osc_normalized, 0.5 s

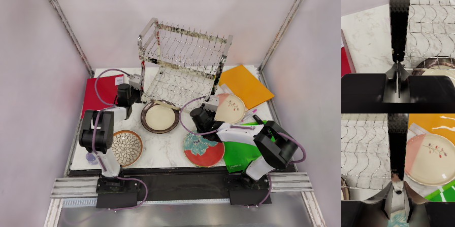R 338 -142 121, 90 -29 -33, -31 -95 -1, 20. L 479 214 113, 87 -33 -37, -35 -94 0, 0. Camera -185 47 970, 52 0 -85, -2 -100 -1

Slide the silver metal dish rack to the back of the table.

[0.026, 0.013, -0.007, 0.014, 0.016, 0.031, 0.19, 0.051, -0.016, 0.003, 0.008, 0.014, 0.008, 0.04]
